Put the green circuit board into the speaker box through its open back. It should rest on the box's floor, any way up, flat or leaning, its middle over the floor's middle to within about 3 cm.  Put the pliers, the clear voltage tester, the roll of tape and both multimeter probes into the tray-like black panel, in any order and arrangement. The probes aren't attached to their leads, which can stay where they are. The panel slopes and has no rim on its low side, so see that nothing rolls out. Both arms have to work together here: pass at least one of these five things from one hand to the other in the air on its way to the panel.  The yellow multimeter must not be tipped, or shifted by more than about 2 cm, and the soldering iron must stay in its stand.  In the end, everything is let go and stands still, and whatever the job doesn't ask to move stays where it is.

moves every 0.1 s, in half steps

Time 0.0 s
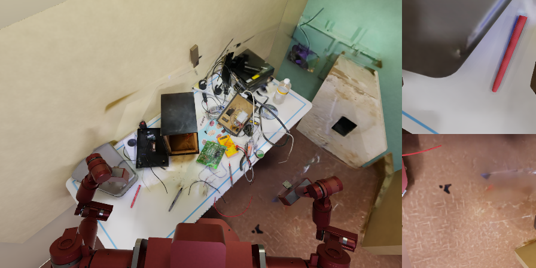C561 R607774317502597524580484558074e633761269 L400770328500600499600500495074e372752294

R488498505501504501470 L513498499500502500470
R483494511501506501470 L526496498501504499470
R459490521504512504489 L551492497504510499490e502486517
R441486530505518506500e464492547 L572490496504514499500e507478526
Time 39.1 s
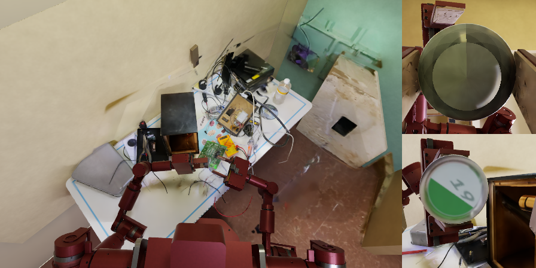C561 R520740341409478535534509594069e578774248 L509738341599490503490401503049e408769278

R606530539450526489500e565514476 L479516503509504510490e456488526
R614532550444530486500 L453532511517510522490
R614530556444532486500 L437546514524514532490
R612526563445532485500 L414556522531518542490
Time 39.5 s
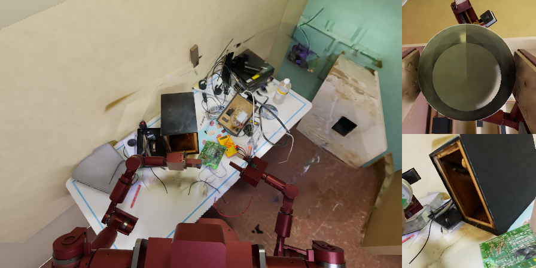C561 R543747352418506557554542573069e591776249 L498746343599509495509401489049e396764287

R612522569448530485500 L400562524537522550490
R609520574450528486500 L388558529540524553490
R607520578450528486500 L384556530540524553490
R607520578448528485500 L384552533539522551490
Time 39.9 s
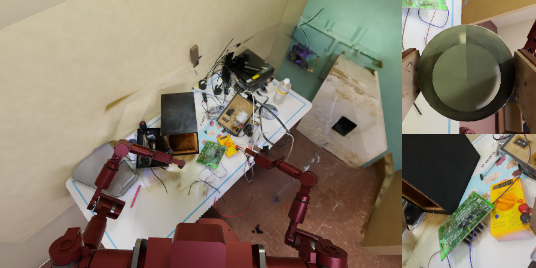C561 R566752368434538564571559538069e605770267 L475759349586548486539418457049e383751300

R607518576450528486500 L385548532537522553490
R607520576450528486500 L395550534539524554490
R606522574447528486500 L405552535540524553490e485462525
R603522571448528488500 L421556535540524553490e496474517
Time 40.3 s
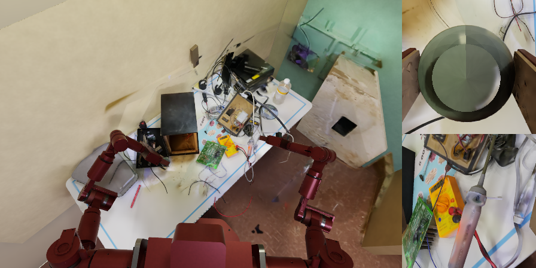C561 R585758381449565556580560503069e614757287 L456768355562578491553449432049e377741306

R600522568450526489500 L433558534540524553490
R581520556459522491500 L446560536539522551490
R562514544468518491500 L455560536537522550490
R527528527479510495500 L466560528529518541490
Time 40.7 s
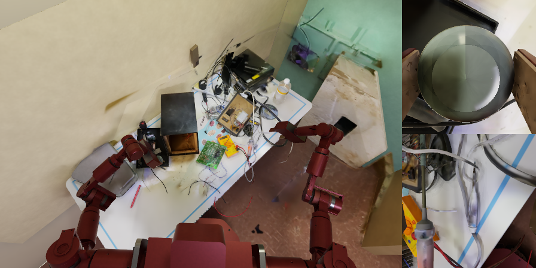C561 R603763394463585539582549470069e618737303 L442783363524596510550496413049e378739308

R501536516490506498500 L475560520523514531490
R488538505 L488550511512508516490
R484532501 L499538501
R490518498 L500520500
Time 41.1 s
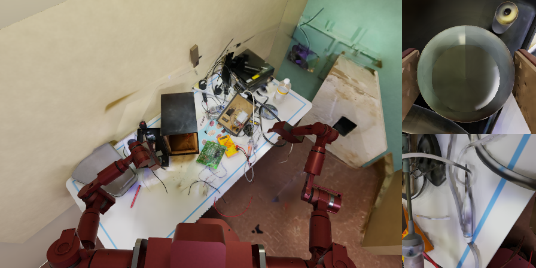C561 R602770395465586537581548467069e617736304 L440791365515597517545509411049e379740307

R497506500e489502502 L500506500
Re490498504
hold
hold
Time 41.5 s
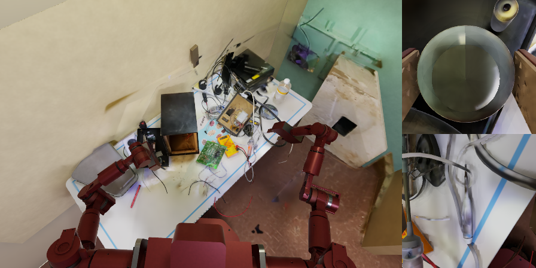C561 R602770395465586537581548466069e615737304 L440792365515597517545508411049e379741306

hold
R494510497499500499460 L500500500500500500515
R487518495499498499460 L500500500500500500515
R473536492500498500482 L499486499500500500509
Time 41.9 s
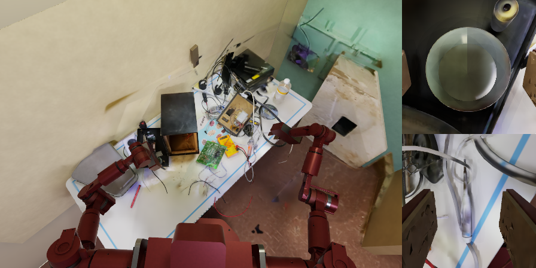C561 R600773395465586536582547467032e614739303 L440792365515597517545508411065e379740307

R465548489500498500494 L497474497
R454566485 L496452493
R447576486500498500500 L495432494
R452574489 L493424495
